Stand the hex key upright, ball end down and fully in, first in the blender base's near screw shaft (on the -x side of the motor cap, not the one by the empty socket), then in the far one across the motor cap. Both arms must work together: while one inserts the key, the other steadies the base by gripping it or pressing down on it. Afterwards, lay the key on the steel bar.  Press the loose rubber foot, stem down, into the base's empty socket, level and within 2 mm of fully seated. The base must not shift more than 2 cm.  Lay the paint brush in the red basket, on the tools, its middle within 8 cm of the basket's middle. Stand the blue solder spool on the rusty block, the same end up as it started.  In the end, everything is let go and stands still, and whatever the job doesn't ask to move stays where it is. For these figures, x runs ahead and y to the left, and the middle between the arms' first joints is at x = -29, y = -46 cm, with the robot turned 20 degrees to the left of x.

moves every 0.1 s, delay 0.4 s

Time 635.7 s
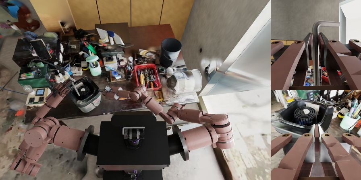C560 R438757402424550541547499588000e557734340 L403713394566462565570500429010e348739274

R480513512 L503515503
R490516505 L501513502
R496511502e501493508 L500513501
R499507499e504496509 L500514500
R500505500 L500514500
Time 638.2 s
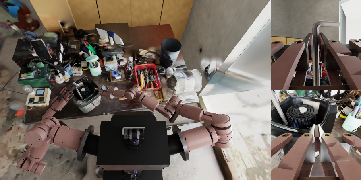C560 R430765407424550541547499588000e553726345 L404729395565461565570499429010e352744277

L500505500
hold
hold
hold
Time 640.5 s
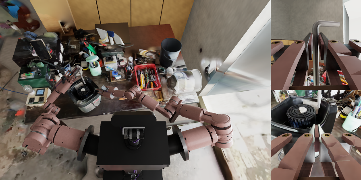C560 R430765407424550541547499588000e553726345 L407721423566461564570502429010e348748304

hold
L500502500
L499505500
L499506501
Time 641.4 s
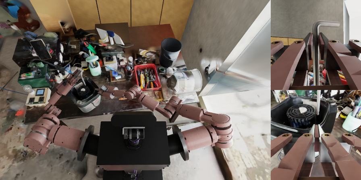C560 R430765407424550541547499588000e553726345 L407728424566461565570501429010e349749304

L500516501
L500512501
L500505500
hold
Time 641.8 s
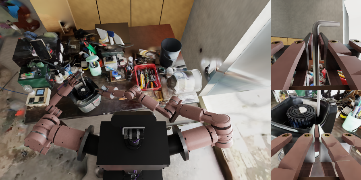C560 R430765407424550541547499588000e553726345 L407731423566461564570502429010e350749305

hold
hold
hold
hold
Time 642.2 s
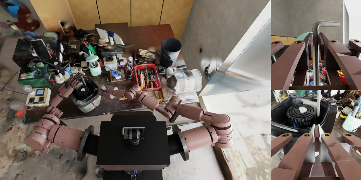C560 R430765407424550541547499588000e554727345 L407735423566461564570502429010e350750305

L500484500
L500468500
R512484493499501501500 L499458499
R525467486498501502500 L500453500
R535467482490503512540e539537501 L519467496488503497490
R540473478480506521540e546545492 L538482491476506494490
R543481478477507524531 L548501487470508492491
R542488477475507525512 L554515487467510491491
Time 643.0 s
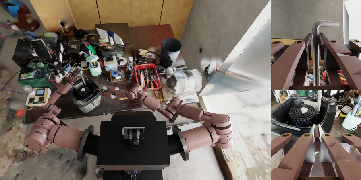C560 R435759404424550541548502588000e560733344 L407718424566461564570502429010e346746304

R542488477475507525500 L556519486466510491491
R541488476474507525500 L556517486466510491491
R542487476474507525500 L556515485467511491491
R541487475474507525500 L556515485467510491491
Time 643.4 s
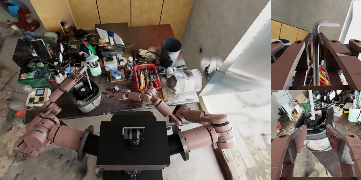C560 R452749394412534534547547574039e577750336 L427717419570483570560461430010e340740305

R541486475475507525500 L556514486467510491491e517502552
R541488475474506525500 L557514486467510491491
R541487476474506525500e529500441 L557511486467510490491
R541486476474507525500e528494441 L556511486467510490491
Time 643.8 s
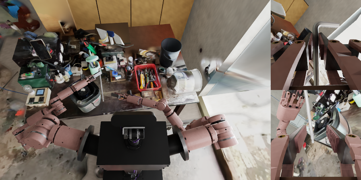C560 R468743385407514535530583548039e592761319 L448724414577505563545426450010e338736318

R522488487478506521500 L550511484477507494491
R501488497483504516500 L546506482487504496491
R484490508491501508500 L527502489493502497491
R472493516 L507499497
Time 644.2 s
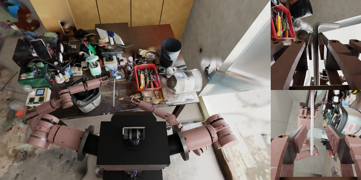C560 R489734375412490546491600505039e604763296 L475731406589521541525403497010e348738341

R482494510501500501461e478500508
R496496502500500501461e492499499
R499499499499500500474
R499499499500500500491
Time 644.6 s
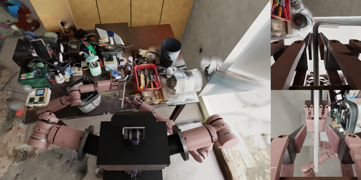C560 R484731377415486550478597491039e601762289 L487734402591523535522403508010e358741348

R500499499500500501491
R500499499501500500491
hold
hold
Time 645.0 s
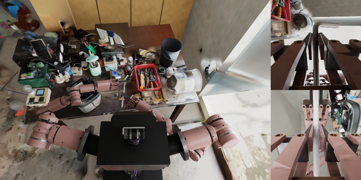C560 R483731378415486550478597490010e597762290 L487734402591523535522403508010e358741348

hold
hold
L500500500500500500536
L500499500500500500536
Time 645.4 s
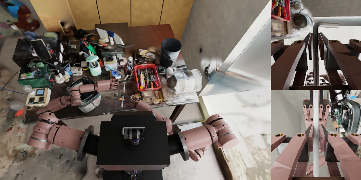C560 R483731378415485551477597490010e597762290 L487734402591523534521403508010e358741348

L500500500501500501528
L500500500500500500509
hold
hold
hold
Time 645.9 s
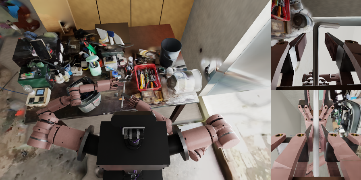C560 R483731378415486551478597491010e597762290 L487733402591523535521403509040e358741348

R521506501500499497491 L482498494502502503500
R542511501500499494491 L465497488503503506500
R548524513500499480491 L480514498507506519500
R548532525500499468491 L501531508511511530500
R553533533502500463491 L508533512514514530500
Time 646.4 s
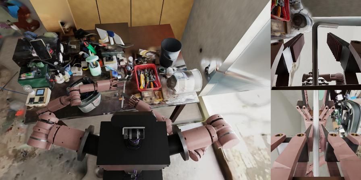C560 R486731378414486549479597490010e599762291 L484732401591523534522403507044e356736350

R553527533502499465491 L511529514516515528500
R551528532502499466491 L512535515518517525518e540485531
R550526533503498466491 L514536515519521521518e541502520
R550526532502498466491 L514538514520523516512
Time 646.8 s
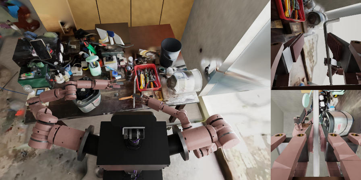C560 R507744386415522547520597489010e606763303 L480743402582552526556418488044e354720362

R549527530501498466491 L515539513521525512500
R549526531501497466491 L514541513520526510500e524518501
R549527529501497466491 L512542514520526510500e525524498
R549528529501498466491 L515543513519526509500
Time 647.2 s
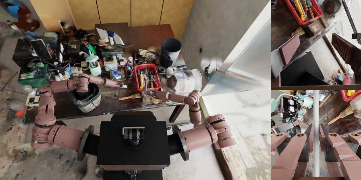C560 R530757398436562545567574492010e611758335 L486760408569570521568449447061e368714373

R549529528501498465491 L515545513519526509500
R549529528500498465491 L517551511513518507500e532527492
R549529528500498466491 L521554510508510504500e538538485
R539535525500498473491e492496503 L521552506503504501500
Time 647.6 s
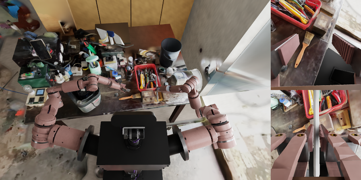C560 R551770411475586544595530496010e613745356 L490779415564575517543483412061e379721374

R528542521499498480491e491505495 L520549503
R516547515499499489491 L511527501e522518487
R508549512500500495491 L504505499e509514489
R504546509 L502500498
